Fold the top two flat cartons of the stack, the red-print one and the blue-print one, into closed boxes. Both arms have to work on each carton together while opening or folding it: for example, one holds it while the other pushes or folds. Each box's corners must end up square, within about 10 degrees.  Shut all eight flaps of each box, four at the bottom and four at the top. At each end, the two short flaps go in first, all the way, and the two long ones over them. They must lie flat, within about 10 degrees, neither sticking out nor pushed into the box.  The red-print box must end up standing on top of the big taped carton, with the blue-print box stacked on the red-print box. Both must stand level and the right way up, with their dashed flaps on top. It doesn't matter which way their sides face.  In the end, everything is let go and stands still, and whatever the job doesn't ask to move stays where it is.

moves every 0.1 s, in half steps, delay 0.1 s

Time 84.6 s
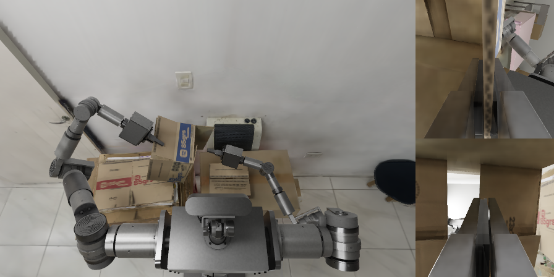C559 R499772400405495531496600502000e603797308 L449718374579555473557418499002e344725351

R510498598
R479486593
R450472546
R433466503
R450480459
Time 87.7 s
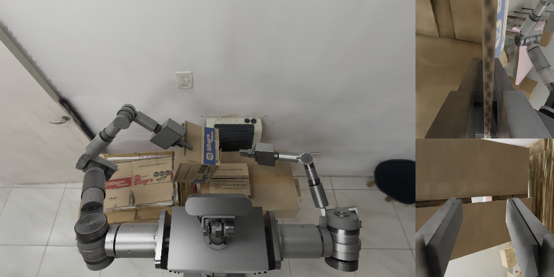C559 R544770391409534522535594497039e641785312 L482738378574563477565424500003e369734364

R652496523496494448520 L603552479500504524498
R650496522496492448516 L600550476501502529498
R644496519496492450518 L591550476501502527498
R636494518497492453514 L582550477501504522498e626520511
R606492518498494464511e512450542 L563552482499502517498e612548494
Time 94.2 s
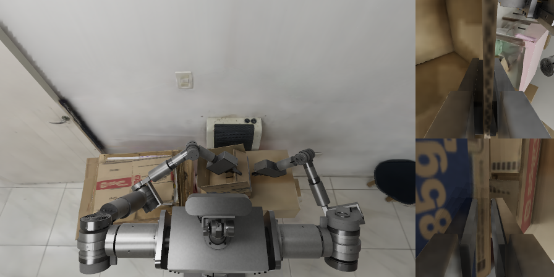C559 R561814379443582508582557498010e641785313 L538796371579557475558419499002e415776347

R566418529503502499518e522470534 L514532497
R578400541503502499516e524460550 L514534497
R583388549502502501524 L512532499
R584380557502502501520 L510528498
R572396551503502499522 L509524500
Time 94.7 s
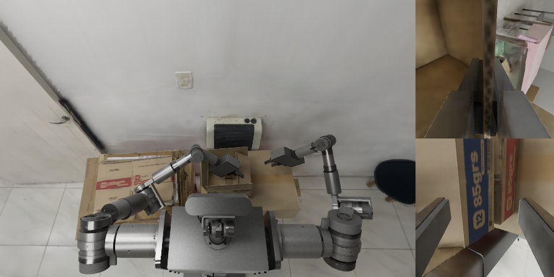C559 R581789388443582508582557497048e648775324 L542805371579557475558419499002e418777345

R560412543503500499517 L507520499
R548426534503500499519 L505516498
R541434531502502501515 L503514499
R522464519 L503508499
R508486508
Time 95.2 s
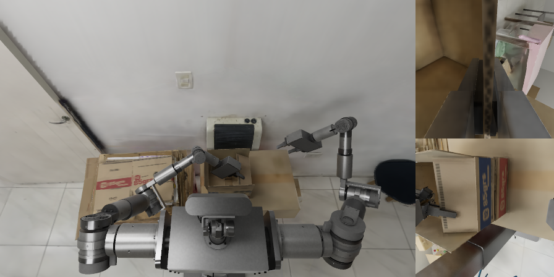C559 R592771396443582510582557498080e651764334 L543809371579557475558419499002e419778344

hold
hold
hold
L498500499500500500514
L498500499500500500508
R495504498 L493494501500500504509
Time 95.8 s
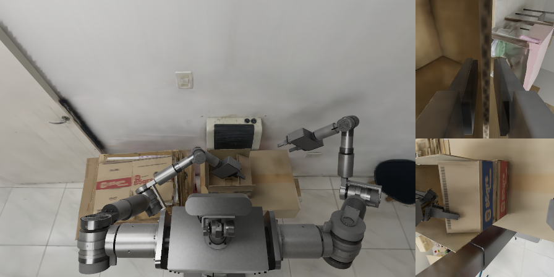C559 R592771396443582509582557498080e651764335 L543809371579557475558419499012e419777344

R486506496 L485490500500500509508
R464518488500500500486 L469474502501500513505
R442528483500498500486 L454462502500500520500
R425540476500498500478 L443442506504500517500
R414544471500498500481e449544491 L438424508505500513500
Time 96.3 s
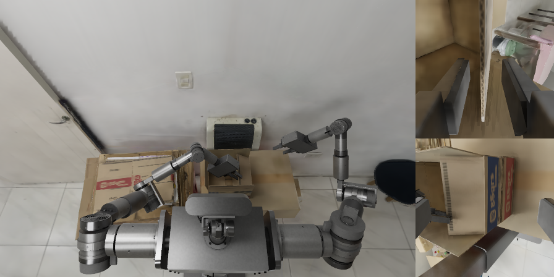C559 R582776393443582510582557498057e647768334 L534800370571566475568427500021e415774348

R410546467498496499476e445546491 L423432521511492514489e467486516
R404546469499496502480 L411440533518486514489e462494507
R406546470500498500476 L396462533519482517492
R409546469498498499480 L385480539523480521495
R414550471499496502484 L378494530518486514494e434510486
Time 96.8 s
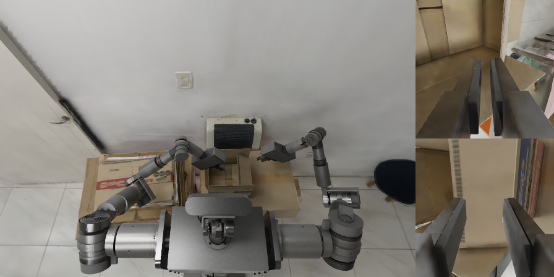C559 R558788386444582509582557499018e635778330 L509788378560579495580439500004e403771351

R417556475499498502489 L377502516509492508500e428522471
R429566482500498500492 L399528506503496503500
R438572488500498500494 L418550503
R445570491 L463568499
R449564491 L505578498
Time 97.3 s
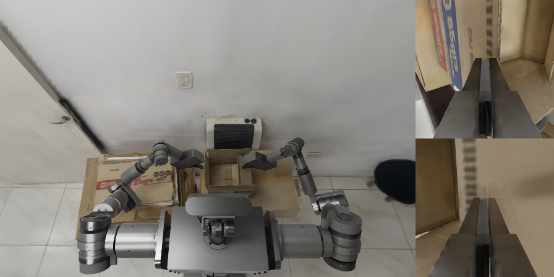C559 R540805384443582510582557500000e625786325 L486796381557582501582443500000e390775346

R462552492 L544552495
R475542493 L568522495
R486526496 L584512497e587516496
R493516495 L589512497e595518491
R498502499e488504497 L585520496
